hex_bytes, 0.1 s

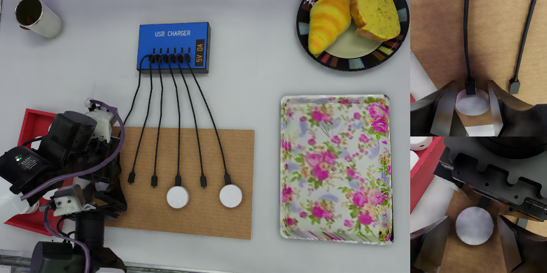R -375 674 -30, -20 37 91, 98 -1 22, 65. L -361 683 10, 4 98 19, 97 0 -22, 40. Camera 705, -19 98 11, 98 19 0

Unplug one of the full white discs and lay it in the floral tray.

8068007FC8008008004468008008008008008008AE
